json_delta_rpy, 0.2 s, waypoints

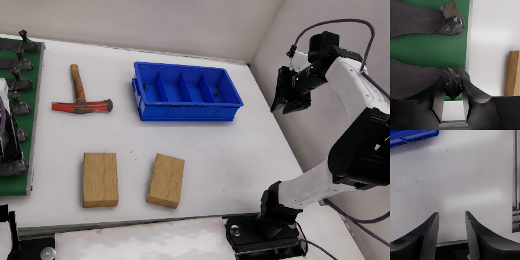R 270 -380 205, 47 -8 -88, -16 -99 0, 36. L 197 296 113, 71 -9 -70, 5 -98 18, 21. Camera -267 192 715, 61 -39 -69, -25 -92 30

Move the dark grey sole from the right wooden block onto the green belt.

{"right": {"position": {"x": -0.2, "y": -0.4, "z": -0.1}, "rotation": {"roll": -0.3, "pitch": 0.1, "yaw": -0.7}, "grip": 0.42}, "left": {"position": {"x": 8.2, "y": 6.7, "z": 6.1}, "rotation": {"roll": 1.6, "pitch": -2.2, "yaw": 1.1}, "grip": 0.01}}
